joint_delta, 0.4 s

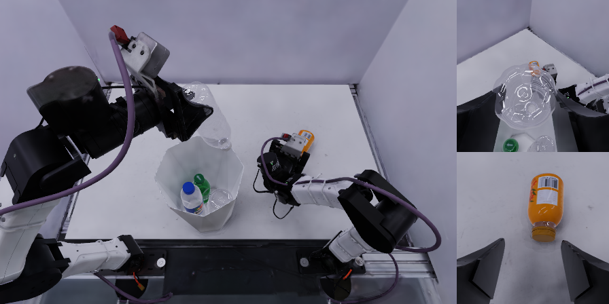R joints 40 91 34 21 66 32, 341 -205 91, 85 -48 -24, -49 -87 1, 71. L joints -50 69 108 -45 -1 -7, 205 67 509, 67 -74 -10, -73 -67 12, 56. Camera -110 10 854, 51 0 -86, 0 -100 0

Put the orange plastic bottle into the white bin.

R494503487509528506501 L502500499494503502459
